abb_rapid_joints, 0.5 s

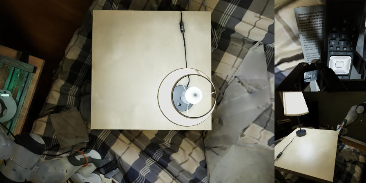R joints -17 61 -1 -102 11 165 -77, 579 -173 48, 5 6 -100, -74 67 0, 49. Camera 651 227 1895, -1 5 -100, 95 33 0
MoveAbsJ [-17.4,60.7,-0.7,-102.2,10.8,164.6,-76.7], vmax, fine, tool0;
g_MoveTo 49.4;

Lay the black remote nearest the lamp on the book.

MoveAbsJ [-18.8,61.3,0.5,-101.5,9.8,164.9,-77.4], vmax, fine, tool0;
g_MoveTo 9.4;
